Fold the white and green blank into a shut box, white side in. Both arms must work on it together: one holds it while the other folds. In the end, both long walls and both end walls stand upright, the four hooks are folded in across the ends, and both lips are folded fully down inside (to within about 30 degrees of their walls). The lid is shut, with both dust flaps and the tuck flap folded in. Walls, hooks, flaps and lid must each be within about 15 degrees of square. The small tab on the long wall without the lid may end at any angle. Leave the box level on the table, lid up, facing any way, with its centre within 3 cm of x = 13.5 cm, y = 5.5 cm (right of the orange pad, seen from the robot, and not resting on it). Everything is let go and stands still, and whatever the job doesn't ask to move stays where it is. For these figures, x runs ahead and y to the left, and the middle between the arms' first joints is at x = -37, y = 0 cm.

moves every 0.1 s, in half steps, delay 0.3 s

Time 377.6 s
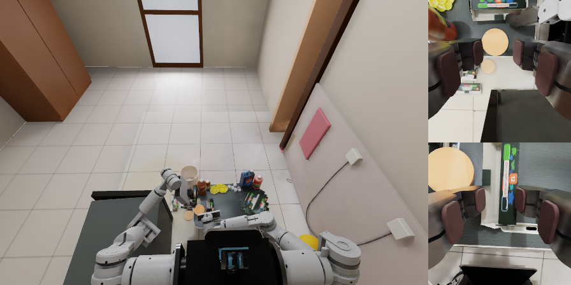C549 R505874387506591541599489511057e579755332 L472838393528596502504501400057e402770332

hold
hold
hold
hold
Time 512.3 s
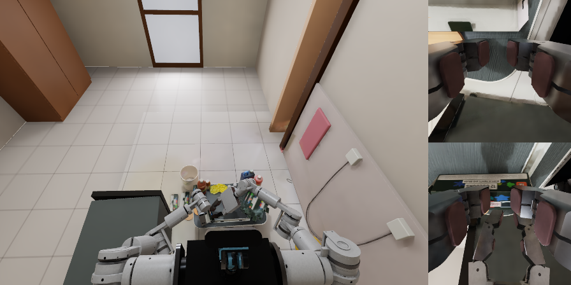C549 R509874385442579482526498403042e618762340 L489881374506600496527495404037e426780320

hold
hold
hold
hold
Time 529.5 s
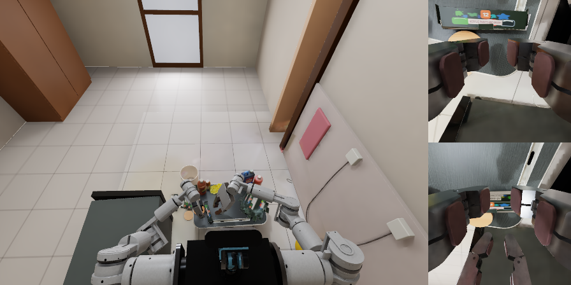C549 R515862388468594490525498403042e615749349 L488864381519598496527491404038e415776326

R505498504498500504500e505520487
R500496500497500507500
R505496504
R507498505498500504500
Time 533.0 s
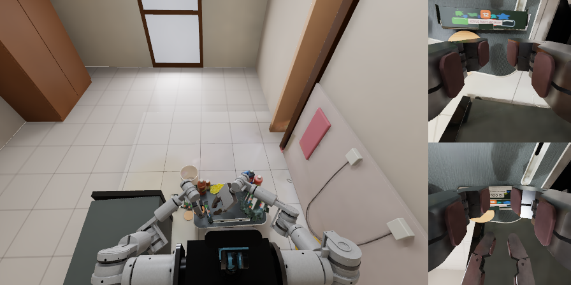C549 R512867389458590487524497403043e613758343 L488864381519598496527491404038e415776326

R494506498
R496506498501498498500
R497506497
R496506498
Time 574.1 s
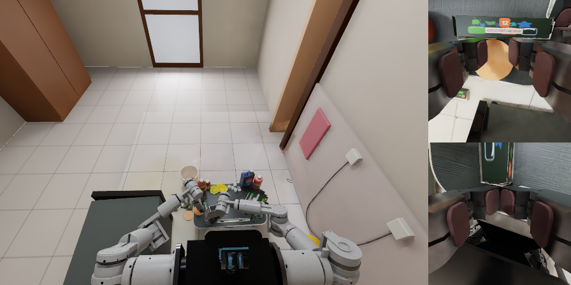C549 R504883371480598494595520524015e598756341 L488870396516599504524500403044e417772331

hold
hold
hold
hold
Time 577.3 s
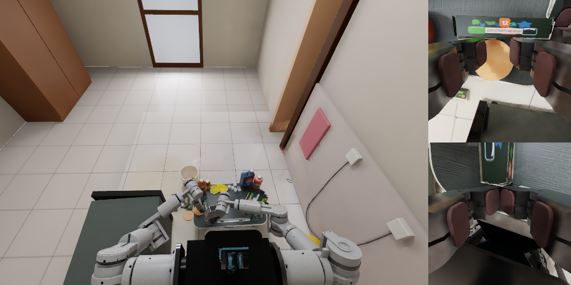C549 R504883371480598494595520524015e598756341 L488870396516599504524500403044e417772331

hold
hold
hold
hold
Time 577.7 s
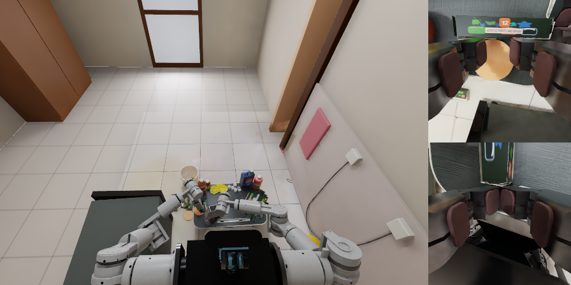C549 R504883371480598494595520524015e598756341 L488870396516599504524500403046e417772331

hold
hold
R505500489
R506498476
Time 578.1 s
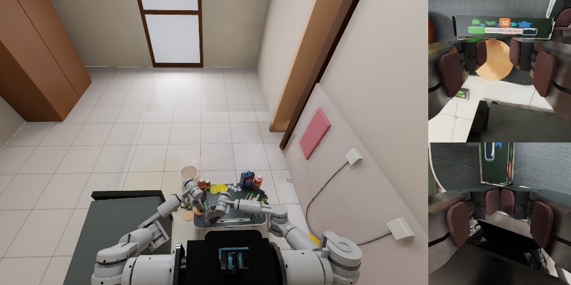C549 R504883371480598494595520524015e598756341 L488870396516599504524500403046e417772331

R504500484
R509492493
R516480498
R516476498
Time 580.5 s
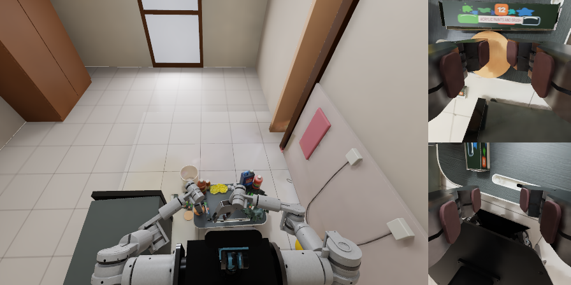C549 R523864372476597493593525526079e624758344 L486876393513599504524501403039e418774329

R515490506 L503510499
R510492507 L502508501
R510492507500500500524
R511492505499500502524
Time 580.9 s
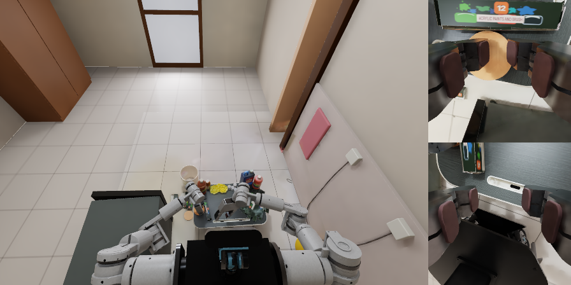C549 R526861374475597493593526525078e627758343 L486878393513599504524501403037e418774328

R511492505499500502507e509508493
R511492505e506510492
R507494503
R507494503
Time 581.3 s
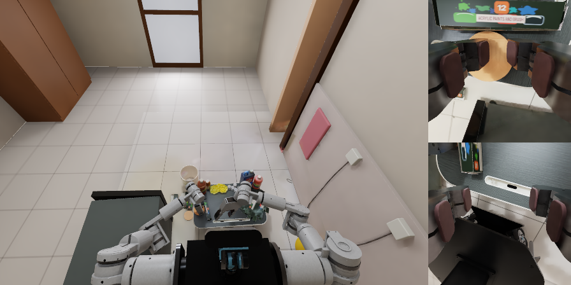C549 R529859375474596493593527525101e629758343 L486879394513599504524501403037e419774328

R507494503
R506496502
R506496502
R506496502
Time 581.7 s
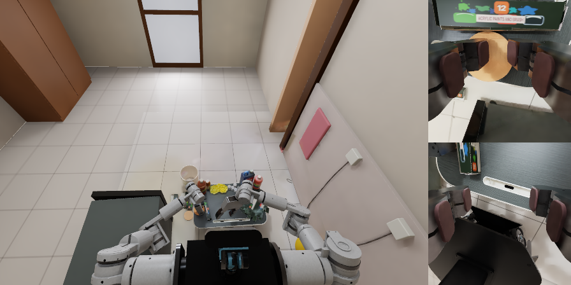C549 R530858376474596492593527525101e630759343 L486879393513599504524501403037e419774328

R504498502
R504498502e501510492
R504498502e501510492
R501498498
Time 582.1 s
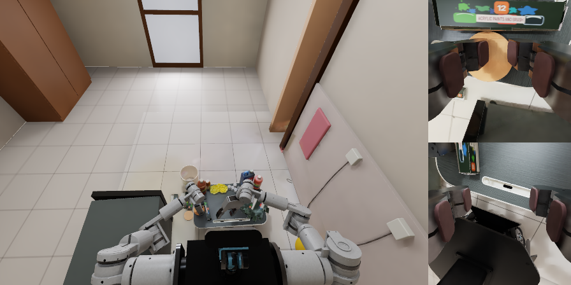C549 R531858376474596492593527525101e630759342 L486879393513599504524501403037e419774328

R504496502
R504496502
R503498503
R504498502
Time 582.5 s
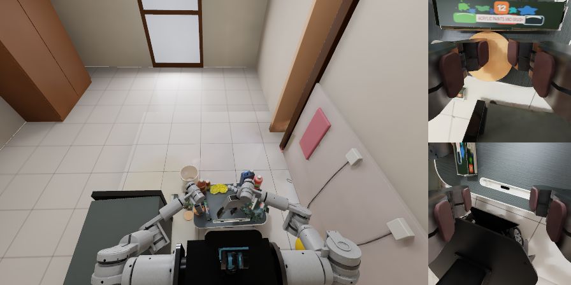C549 R533857377474596493593527525101e631759342 L486879393513599504524501403037e419774328

R504498502
R504498502
R504496502
R504498502e503508493
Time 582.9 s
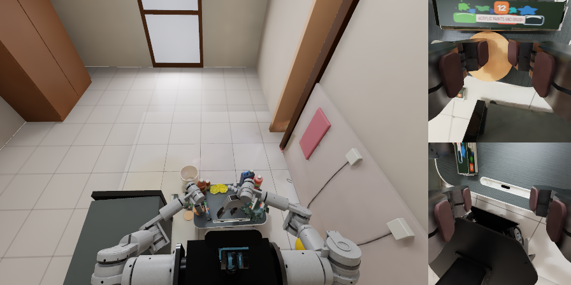C549 R533857377474596492593527525101e631759342 L486879393513599504524501403038e419774328

Re501510492
hold
hold
hold
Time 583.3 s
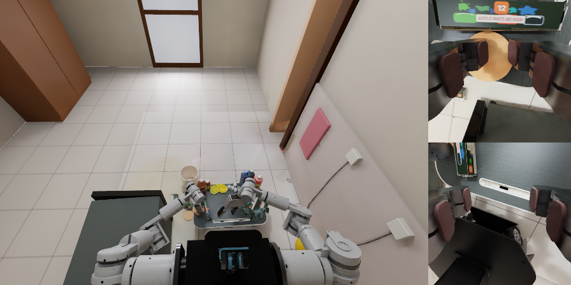C549 R534856378474596493593527525101e631759342 L486879393513599504524501403039e419774328

hold
hold
hold
hold
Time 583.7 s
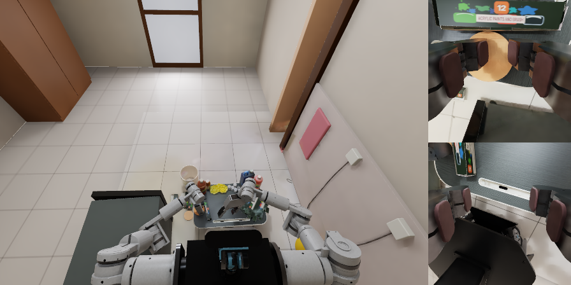C549 R534856378474596493593527525101e631760341 L486879393513599504524501403040e419774328

hold
hold
hold
hold
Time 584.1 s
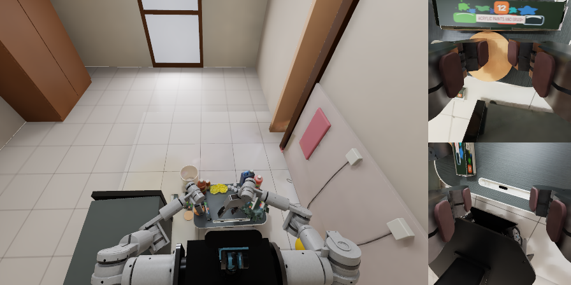C549 R534856378474596493593527525101e631760341 L486879393513599504524501403040e419774328

hold
hold
hold
hold
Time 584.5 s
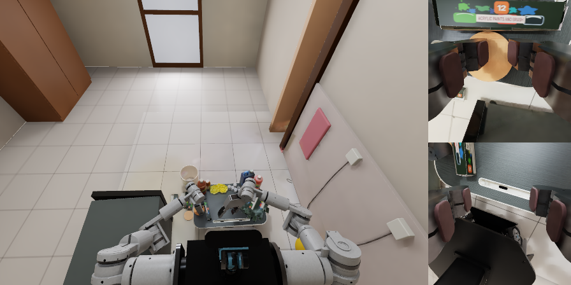C549 R534856378474596493593527525101e631760341 L486879393513599504524501403040e419774328

hold
hold
hold
hold
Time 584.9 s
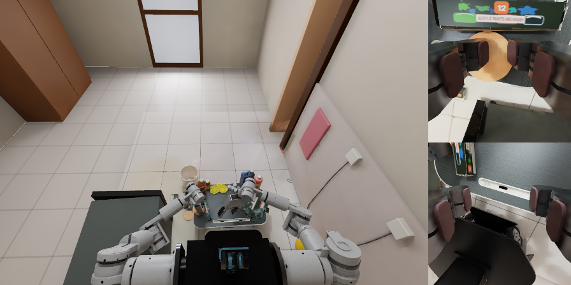C549 R534856378474596493593527525101e631760341 L486879393513599504524501403039e419774328

hold
hold
hold
hold
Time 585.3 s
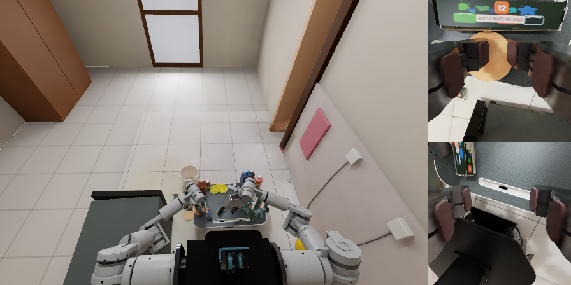C549 R534856378474596493593527525101e631760341 L486879393513599504524501403040e419774328

hold
hold
hold
hold
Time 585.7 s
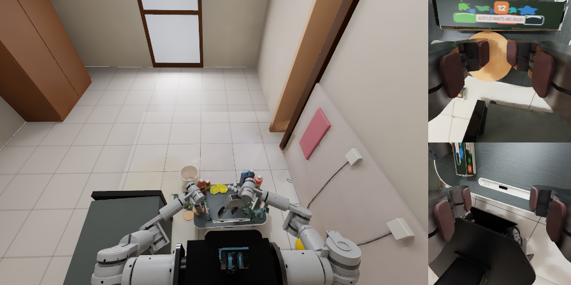C549 R534856378474596493593527525101e631760341 L486879393513599504524501403038e419774328

hold
hold
hold
hold
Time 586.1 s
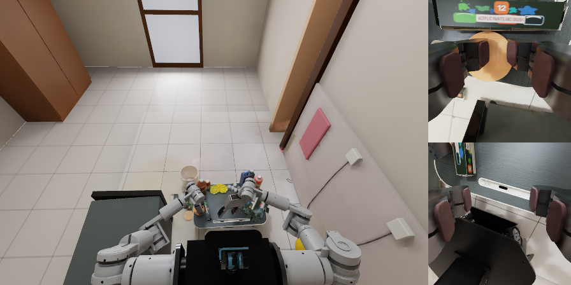C549 R534856378474596493593527525101e631760341 L486879393513599504524501403038e419774328

hold
hold
hold
hold
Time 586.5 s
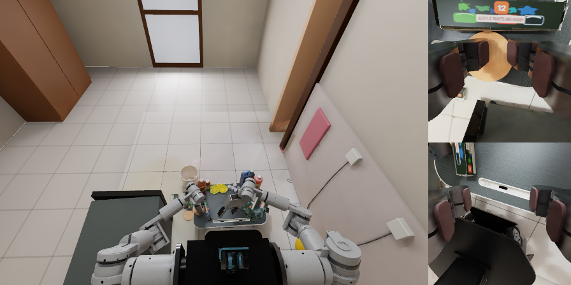C549 R534856378474596493593527525101e631760341 L486879393513599504524501403038e419774328

hold
hold
hold
hold
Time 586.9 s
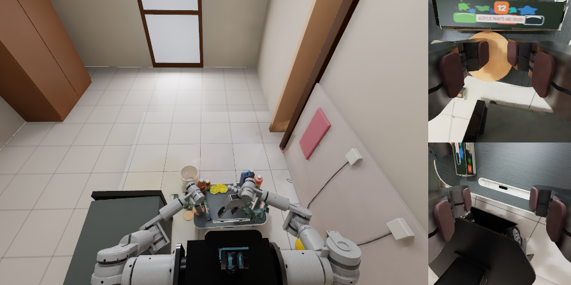C549 R534856378474596493593527525101e631760341 L486879393513599504524501403037e419774328

hold
hold
hold
hold
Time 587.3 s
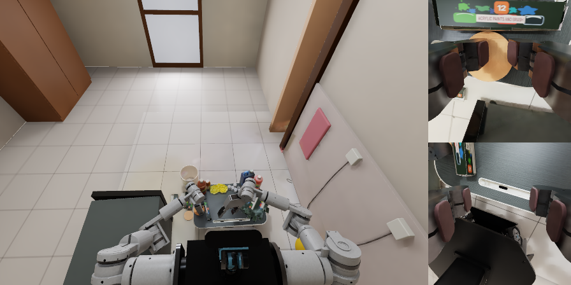C549 R534856378474596493593527525101e631760341 L486879393513599504524501403037e419774328

hold
hold
hold
hold
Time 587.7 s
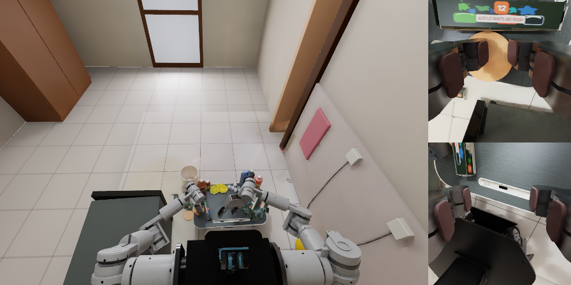C549 R534856378474596493593527525101e631760341 L486879393513599504524501403037e419774328

hold
hold
hold
hold
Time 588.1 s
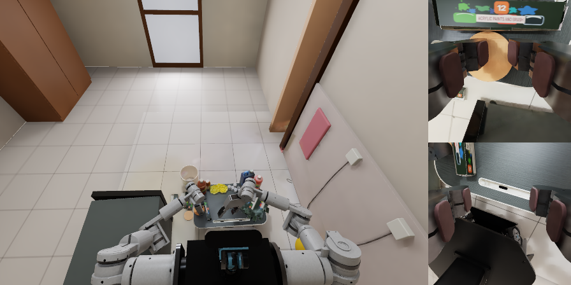C549 R534856378474596493593527525101e631760341 L486879393513599504524501403038e419774328

hold
hold
hold
hold
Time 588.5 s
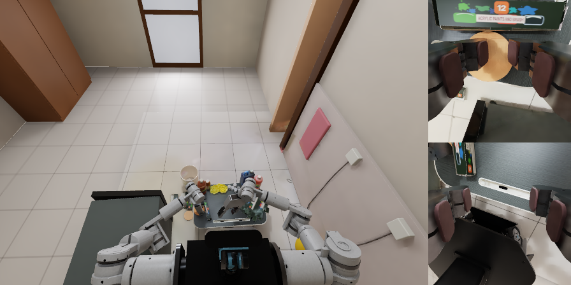C549 R534856378474596493593527525101e631760341 L486879393513599504524501403039e419774328

hold
hold
hold
hold
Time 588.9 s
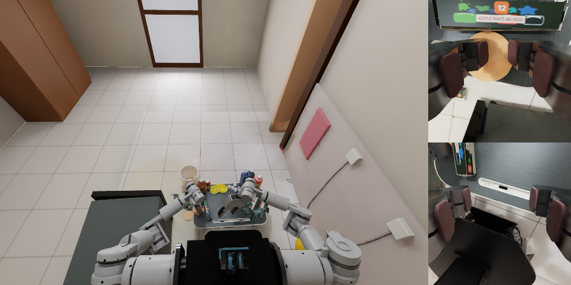C549 R534856378474596493593527525101e631760341 L486879393513599504524501403040e419774328

hold
hold
hold
hold
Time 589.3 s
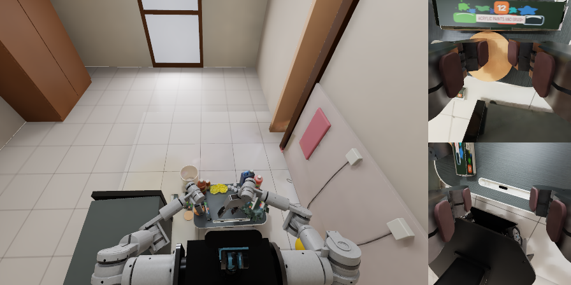C549 R534856378474596493593527525101e631760341 L486879393513599504524501403040e419774328

hold
hold
hold
hold
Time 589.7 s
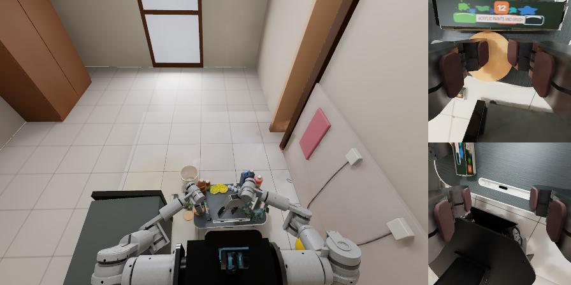C549 R534856378474596493593527525101e631760341 L486879393513599504524501403040e419774328

hold
hold
hold
hold
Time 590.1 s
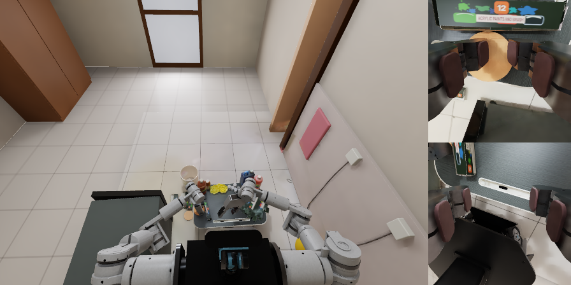C549 R534856378474596493593527525101e631760341 L486879393513599504524501403041e419774328

hold
L502500501
L504500500
L504500500
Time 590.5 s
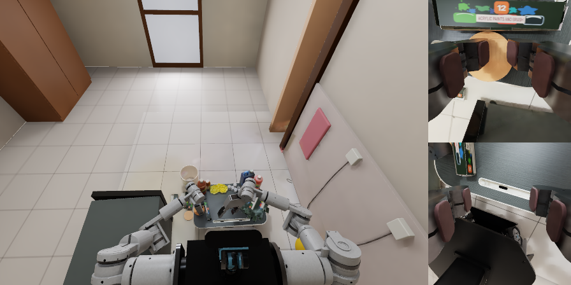C549 R534856378474596493593527525101e631760341 L486879393513599504524501403040e419774328

L504500500
L504500502
L504500502
hold
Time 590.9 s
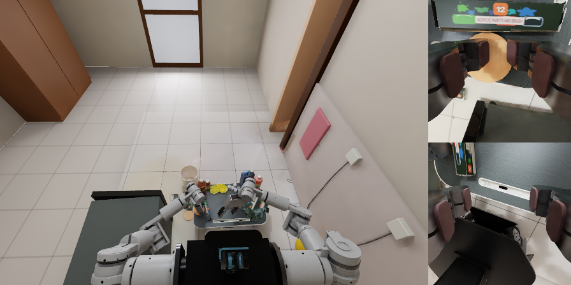C549 R534856378474596493593527525101e631760341 L487879393513599504524500403040e419774328

L504500502
L506500502
L506500502
L504498502
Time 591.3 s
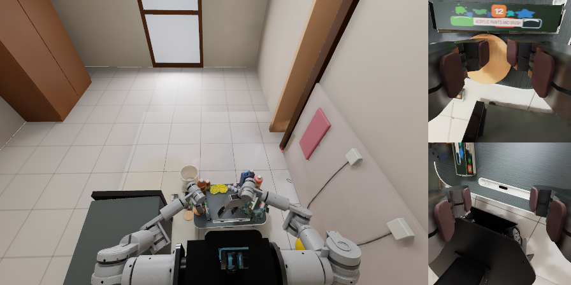C549 R534856378474596493593527525101e631760341 L488879393513599503524500403039e420774328

L504500502
L506500502
hold
L504500500
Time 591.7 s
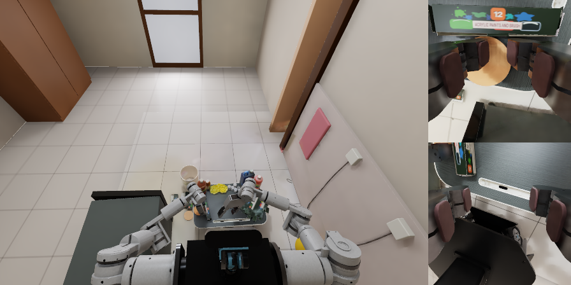C549 R534856378474596493593527525101e631760341 L489879393513599503524500403037e421774329

hold
L504500502
L504500502
L506498502
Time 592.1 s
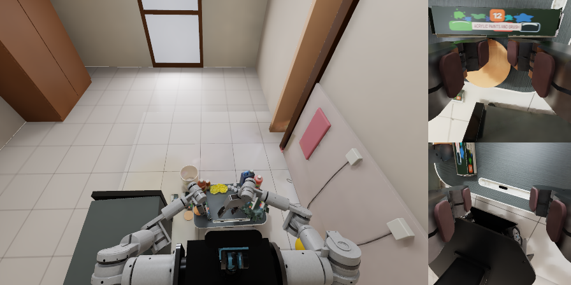C549 R534856378474596493593527525101e631760341 L490879393513599503524500403037e421774329

L506498502
hold
L504500502
L504500500
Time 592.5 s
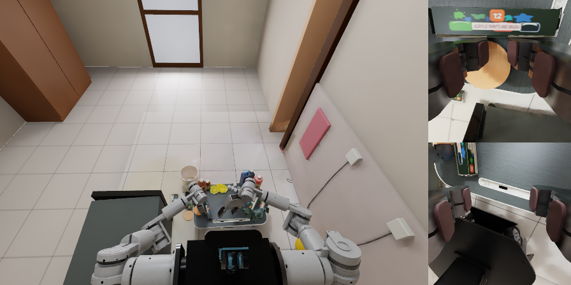C549 R534856378474596493593527525101e631760341 L491879393513599503524500403037e422774329

L504500500
L506500502
L506500502
L506500502
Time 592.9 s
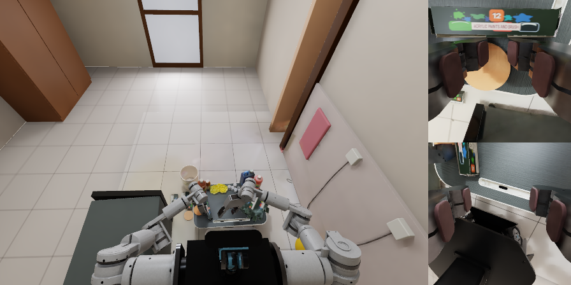C549 R534856378474596493593527525101e631760341 L491879393513599503524500403037e423773329

hold
L502500501
L504500502
L504500502
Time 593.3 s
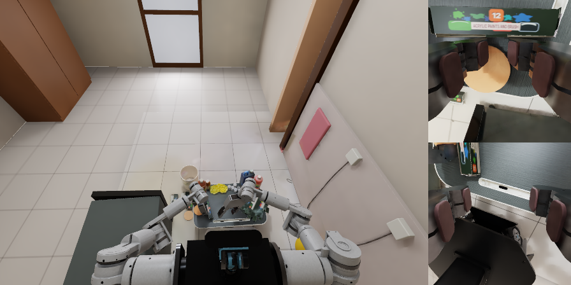C549 R534856378474596493593527525101e631760341 L492879394513599503524500403038e424773330

L506500501
L506500501
L506500502
hold
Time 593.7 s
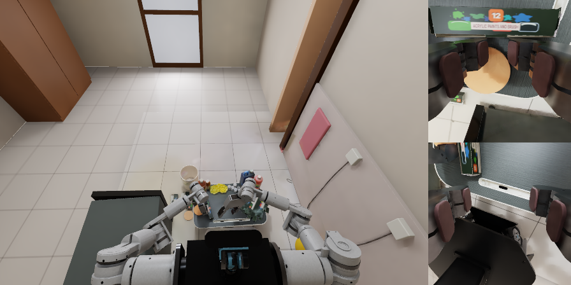C549 R534856378474596493593527525101e631760341 L493879394513599503524500403037e424773330

hold
hold
hold
hold
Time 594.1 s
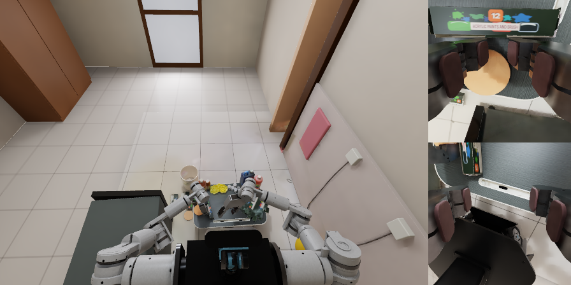C549 R534856378474596493593527525101e631760341 L494879394513599503524500403039e425772330

hold
hold
hold
hold
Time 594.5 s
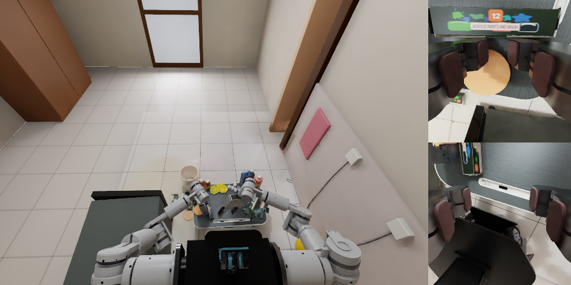C549 R534856378474596493593527525101e631760341 L494879394513599503524500403039e425772330

hold
hold
hold
hold
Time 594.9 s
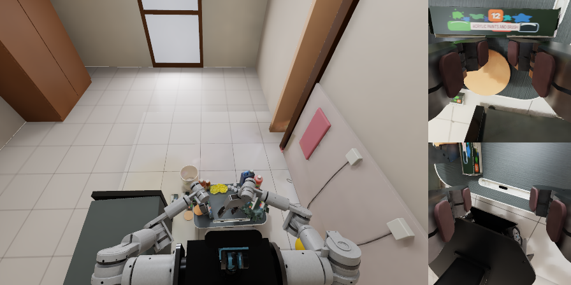C549 R534856378474596493593527525101e631760341 L494879394513599503524500403039e425772330

hold
hold
hold
hold
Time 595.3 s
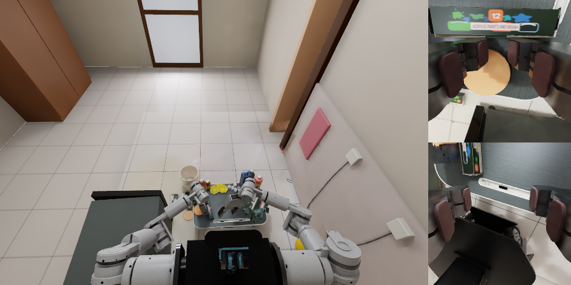C549 R534856378474596493593527525101e631760341 L494879394513599503524500403040e425772330

hold
hold
hold
hold
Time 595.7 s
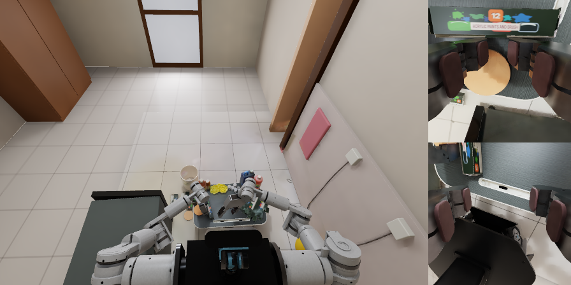C549 R534856378474596493593527525101e631760341 L494879394513599503524500403040e425772330

hold
hold
hold
hold
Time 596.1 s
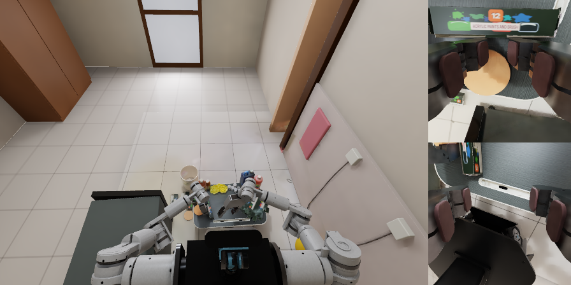C549 R534856378474596493593527525101e631760341 L494879394513599503524500403040e425772330

hold
hold
hold
hold
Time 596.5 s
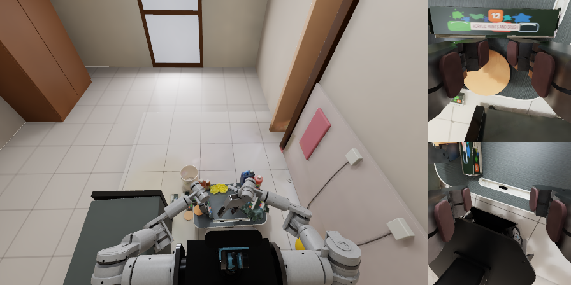C549 R534856378474596493593527525101e631760341 L494879394513599503524500403041e425772330

hold
hold
hold
hold
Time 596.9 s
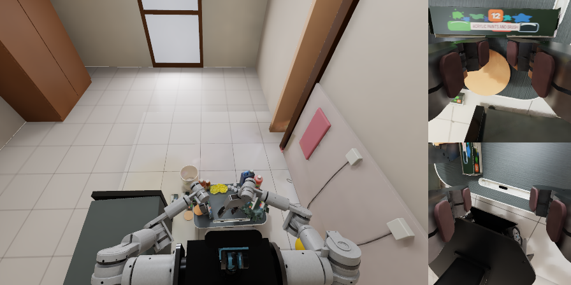C549 R534856378474596493593527525101e631760341 L494879394513599503524500403039e425772330

hold
hold
hold
hold
